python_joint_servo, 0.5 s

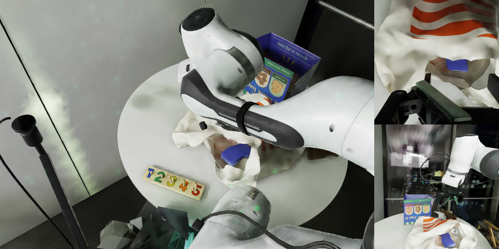R joints 82 -53 -40 -149 -53 102 -90, 368 146 272, 31 -17 -93, -40 -92 3, 75. Camera -213 -4 868, 60 28 -75, 44 -90 2
arm.servo_j([1.430, -0.920, -0.695, -2.598, -0.931, 1.781, -1.574])
arm.gripper.move(0.075)

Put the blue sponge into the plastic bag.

arm.servo_j([1.435, -0.918, -0.673, -2.584, -0.887, 1.730, -1.611])
arm.gripper.move(0.076)
